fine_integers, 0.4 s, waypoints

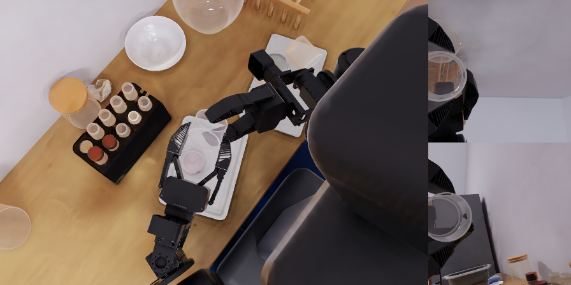R 275 -4 264, 45 86 23, -12 32 -94, 61. L 273 2 269, 34 -92 18, -94 -34 1, 61. Camera 140 150 951, 16 -20 -97, -78 -62 0
27548,-388,26370,-12508,4818,-1857,6062,27333,190,26896,13043,-9028,15546,6095

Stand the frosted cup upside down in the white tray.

27472,-446,26436,-12455,4761,-1890,8368,27300,167,26715,13061,-9071,15524,4735
